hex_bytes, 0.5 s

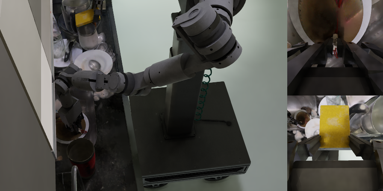R -216 1058 1224, -25 97 -5, -16 1 99, 64. L -300 1391 842, 2 100 8, 53 -8 85, 9. Base. Camera 1429, 0 81 59, 100 0 0

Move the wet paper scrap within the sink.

7FB8028018008008002FB7E97F677778981B858FFF8008007FD
